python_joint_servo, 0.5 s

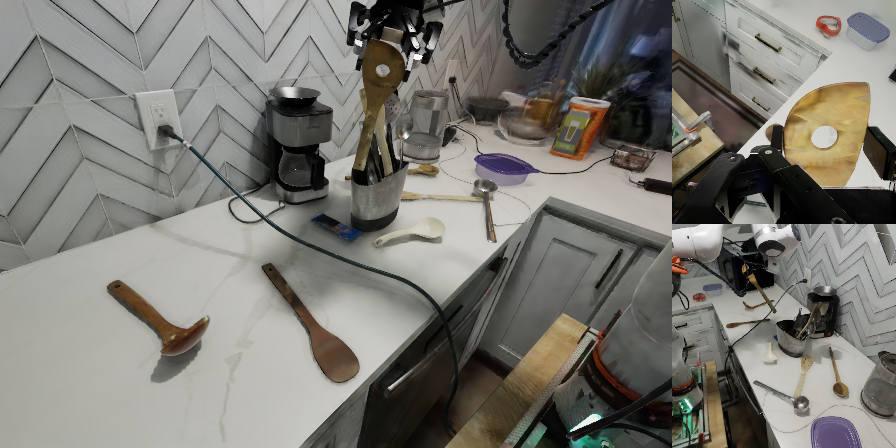R joints -5 0 7 -88 48 62 57, 421 227 400, -48 64 -60, 72 68 15, 60. Camera 59 598 465, 65 -54 -54, -61 -79 5
arm.servo_j([-0.081, -0.003, 0.123, -1.530, 0.834, 1.091, 0.998])
arm.gripper.move(0.060)

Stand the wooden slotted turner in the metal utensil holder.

arm.servo_j([-0.124, 0.143, 0.090, -1.385, 0.862, 0.979, 1.067])
arm.gripper.move(0.020)
